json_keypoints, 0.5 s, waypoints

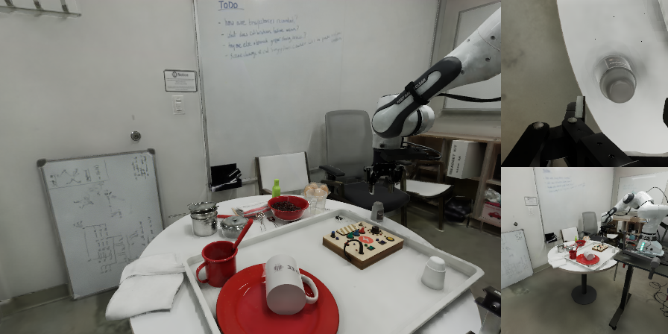R 636 -338 114, -1 -1 -100, 43 90 -1, 62. Camera 127 485 445, 85 -46 -26, -48 -87 -3
{"arm": {"points": [637.4, -336.9, 234.3, 618.0, -374.8, 114.8, 653.4, -300.6, 113.8]}}

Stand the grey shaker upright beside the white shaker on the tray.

{"arm": {"points": [640.0, -336.3, 218.4, 620.6, -372.1, 98.3, 658.8, -299.6, 98.5]}}
